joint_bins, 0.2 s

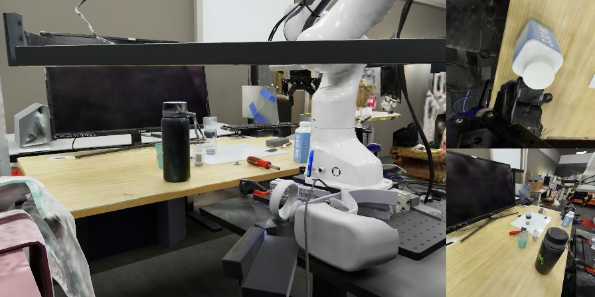R joints 6 -37 -43 -164 -46 133 77, 291 -215 204, 3 -18 -98, 98 19 0, 87. Camera -585 776 286, 80 -58 -18, -59 -81 0

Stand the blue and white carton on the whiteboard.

127 127 128 127 127 128 129 254
